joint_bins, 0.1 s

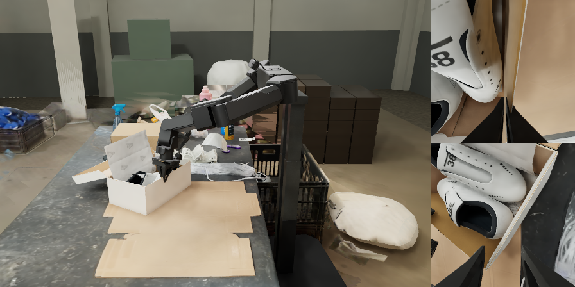R joints -57 -8 66 -83 -72 -84 52, 475 141 173, 37 31 -88, -11 -92 -38, 42. L joints 83 -38 -103 65 -23 -71 10, 539 356 112, 13 20 -97, -81 59 1, 2. Camera 484 1844 811, -10 -93 -34, -99 11 0

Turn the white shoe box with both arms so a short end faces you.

128 128 128 128 128 128 128 109 128 128 128 128 128 128 128 0
